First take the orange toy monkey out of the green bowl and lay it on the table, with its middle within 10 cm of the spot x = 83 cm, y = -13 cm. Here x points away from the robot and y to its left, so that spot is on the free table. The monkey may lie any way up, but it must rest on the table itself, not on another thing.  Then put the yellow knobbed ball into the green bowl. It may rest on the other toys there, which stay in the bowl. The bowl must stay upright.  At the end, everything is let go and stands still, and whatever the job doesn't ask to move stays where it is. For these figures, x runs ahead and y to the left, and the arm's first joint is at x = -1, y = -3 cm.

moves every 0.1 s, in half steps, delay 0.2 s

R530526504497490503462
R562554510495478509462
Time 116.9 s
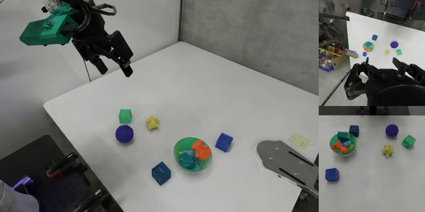C543 R472564346533594504419526552087e367484259

R601588516493466512465
R631612521489458517475
R649624528487452518484
R661628532485450518494
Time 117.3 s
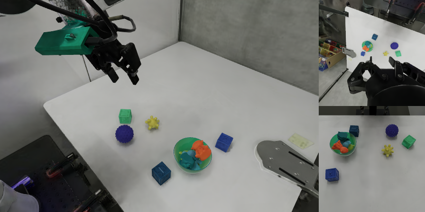C543 R478571346529595507413523544061e374481263

R664630538485450518500
R661632541486450517500
R660634542486450517500
R659638541487448515500
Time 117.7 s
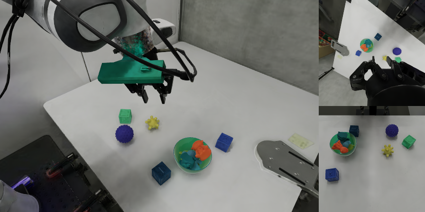C543 R497589348518598507403516520049e398475281

R654642540487448515500
R651648537487448515500
R641654531487450515500
R628660528489450519500
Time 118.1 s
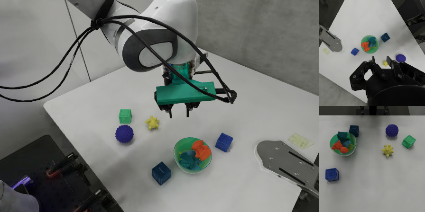C543 R516608352508600504400508495049e421481303

R603650529493460515500
R585640526497472513500
R558612525501484508500
R539586522503490505500
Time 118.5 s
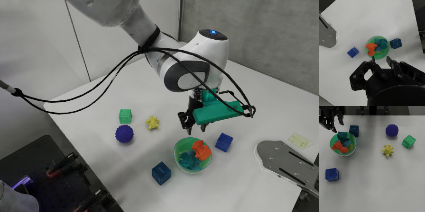C543 R531631353500600498404500473049e440497318

R527546520505494504500
R523516519506498499500
R520498517506498499500
R517490514506498499500
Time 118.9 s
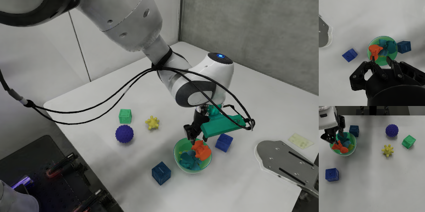C543 R535645354497600496405496468049e449507322

R513492513506500499500
R509494510
R506496508
R505498504
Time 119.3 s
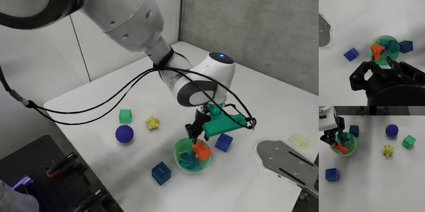C543 R536645355498600497405497468049e450508323

hold
hold
hold
hold
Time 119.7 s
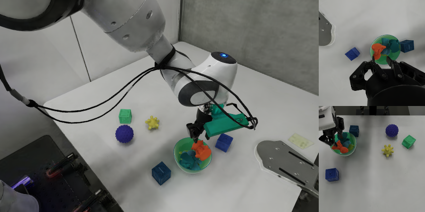C543 R537644356498600498405497468049e450508322

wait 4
R500520497
R501538493
R501556493
R504566495
R508560499
R512552502
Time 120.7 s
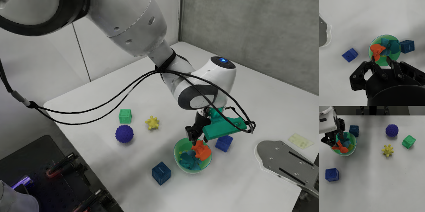C543 R536649355496600498405495468049e452511323

R512540505
R507538501
R509536502
R507536501
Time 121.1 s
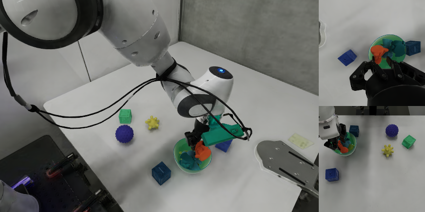C543 R536656355496600497405495468049e454515324

R504530501
R506520502
R507510504
R507504504
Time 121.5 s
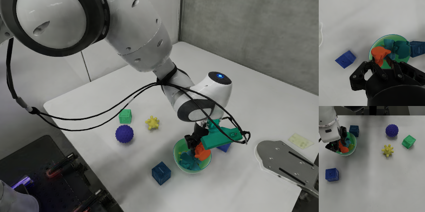C543 R536660355496600497405495468049e456518324

R506502502
R504502501
hold
hold
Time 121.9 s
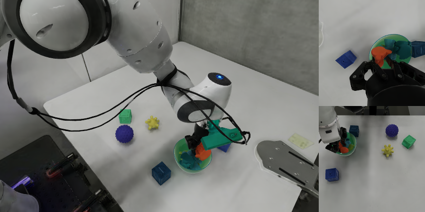C543 R537661355497600498405496468049e456518324

hold
hold
R497502497
R497502497
R497502497
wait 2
R497502497500502500460
R497502497500502500460
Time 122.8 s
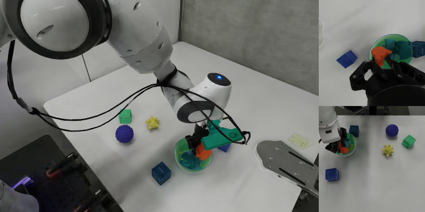C543 R537661356498600498405497468049e456518324

R497500497500500500460
R494502498499500502462
R494502498499500502462
R494500498499500502462
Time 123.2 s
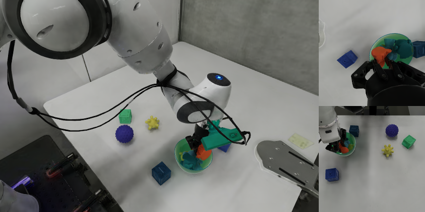C543 R538661356498600499405498468037e456518324

R494500498
R496500499
R497500497
R497500497
R497500497
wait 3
R497480497
R497462497
R498428499
R498398499
R503380500
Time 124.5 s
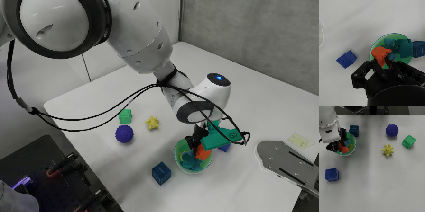C543 R537661355497600498405497468037e456518324

R504372498
R503400497
R501430496
R499458494
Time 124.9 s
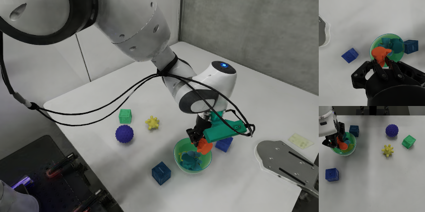C543 R537649356496600499405496468037e453512322

R502474494
R504480498
R504484501
R504488501
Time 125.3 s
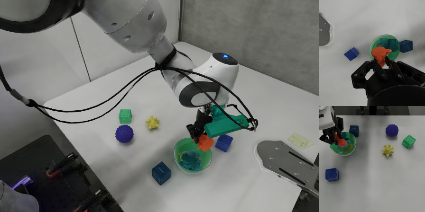C543 R537644355497600499405496468037e451508321

R503492500
hold
hold
hold
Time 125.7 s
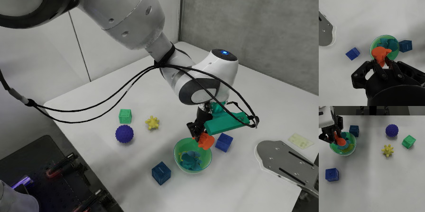C543 R537642355498600498405497468037e450507321

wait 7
R513502529505500494490
R524502556510500488490
R542502603517500480490
R556504635523500472490
R570508660527502468490
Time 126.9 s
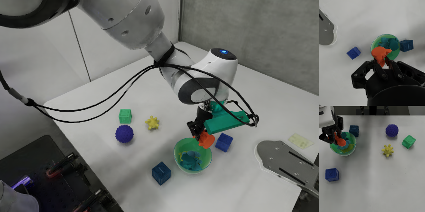C543 R538641358500600500405500468037e450507321

R575516669528502466490
R581528672529504465490
R584536671529504465490
R583558666531504466490
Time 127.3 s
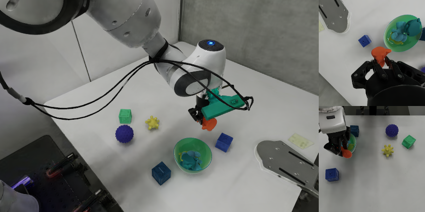C543 R545639379515598511407518468037e450511325

R583576660531504466490
R576602636526504472490
R570620616521504478490
R558624587514504486490
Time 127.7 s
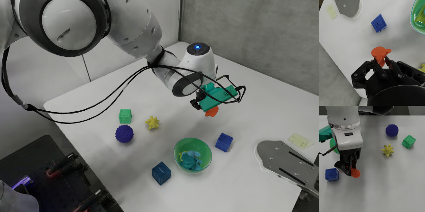C543 R553644401530593523411536471037e453524332

R551620566512504489490
R544600547509502492490
R539584535508502491490
R531562526506502492490
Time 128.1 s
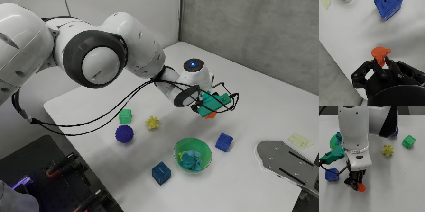C543 R557661411535590526413542473037e456543338

R526548519506502492490
R524530515505502494490
R522518511505502494490
R519512508504502495490
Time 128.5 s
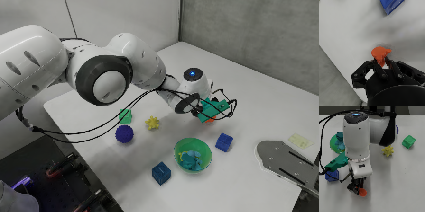C543 R559669414536589528414543474037e457554338

R516510506504502495490
R515510504
R512512502
R510512501
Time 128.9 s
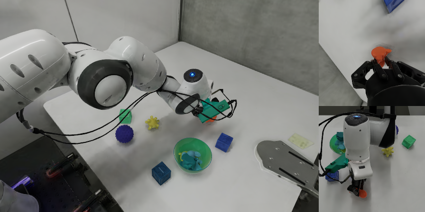C543 R560670415537589528414544474037e457556338

R509510502
R506504502
R503500503
hold
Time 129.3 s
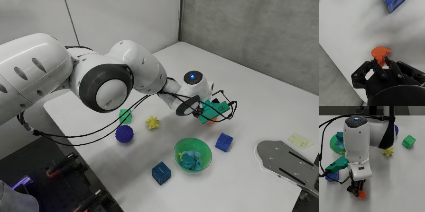C543 R561671415538588529414545475037e457558338

R500496500
hold
hold
hold
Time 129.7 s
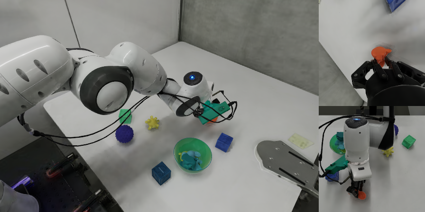C543 R562671415539587529415546476037e457560338

hold
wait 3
R497498497499498502540
R497498497499498502540
R497498497499498502540
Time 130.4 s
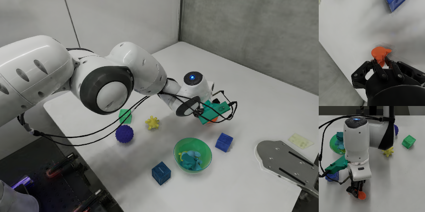C543 R562671415539587529414546476037e457560338

R497498497499498502540
R497500497499500502534
R497498497499500502525
R497500497499500502516
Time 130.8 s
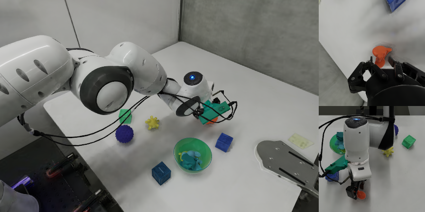C543 R562671415539587529415546476067e457560338

R497500497499500502507
hold
R497500497
hold
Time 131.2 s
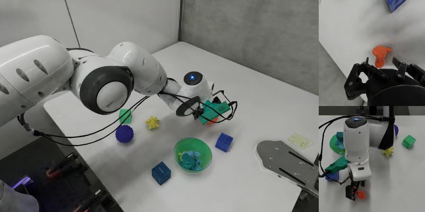C543 R562671415539588529415546476088e457559338

hold
hold
hold
hold
hold
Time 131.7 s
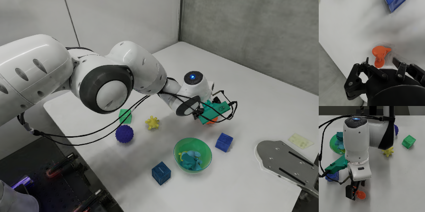C543 R561671415538588529414545475088e457559338

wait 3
R488472493
R476444482
R458400473496496505500
R439366467491494511500
R389384465485490518500
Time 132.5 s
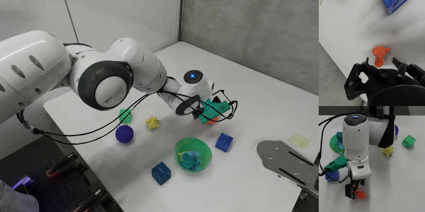C543 R561668414538588528414545475088e457554338

R340414463478486526500
R305454462473484529500
R289480462470482530500
R292494459469482528500
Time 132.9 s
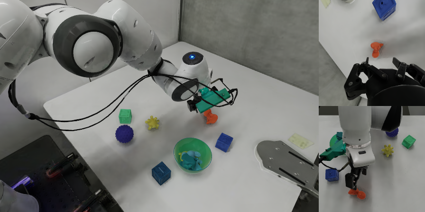C543 R549653410529593524412536469088e453533338

R303496455470484527500
R317500454470486524500
R327504458471488523500
R352516465477490518500
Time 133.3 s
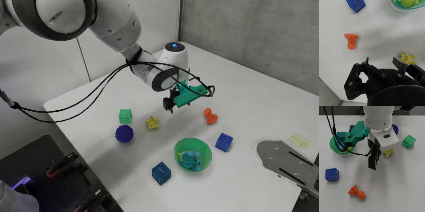C543 R518653407511599512411515456088e444518338

R374528473483494512500
R418538483491498505500
R451546490
R484532500
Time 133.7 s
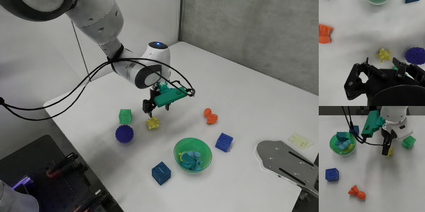C543 R494657401499600501413500450088e437511339

R508520509501502493500
R517512517502502491500
R519510521502502491500
R519510521504502493500
